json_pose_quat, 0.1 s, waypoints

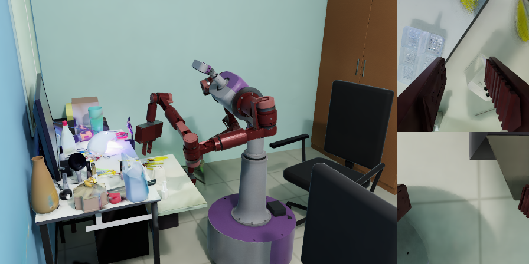R 319 -406 -488, 15 -2 -99, 2 -100 2, 92. L 654 55 73, 16 -7 -99, -75 -65 -8, 31. Base. Camera 867 1753 801, -26 -90 -34, -96 28 0
{"right": {"position": [0.319, -0.406, -0.488], "rotation": [0.009, 0.997, 0.009, 0.074], "gripper": 0.092}, "left": {"position": [0.654, 0.055, 0.073], "rotation": [0.003, -0.905, 0.417, -0.086], "gripper": 0.031}, "base": [0.000, 0.000, 0.000]}

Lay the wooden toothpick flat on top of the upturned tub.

{"right": {"position": [0.320, -0.407, -0.487], "rotation": [0.010, 0.997, 0.009, 0.074]}, "left": {"position": [0.619, 0.080, 0.073], "rotation": [0.001, -0.829, 0.555, -0.066]}}
